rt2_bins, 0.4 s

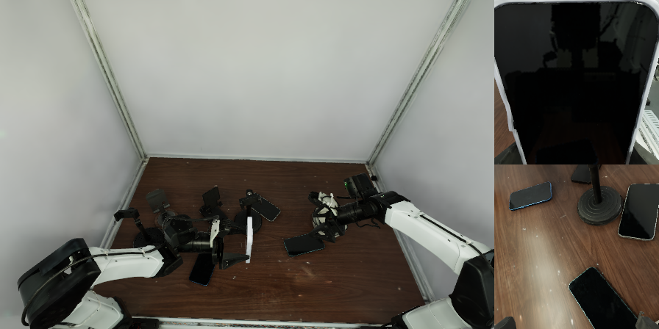R 287 -176 173, 8 71 -70, 91 -34 -24, 89. L 190 50 219, 2 -100 -3, -100 -2 1, 75. Camera -124 49 876, 69 0 -72, 3 -100 2

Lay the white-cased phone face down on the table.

0 108 155 141 162 110 139 0 128 128 128 128 128 128 91
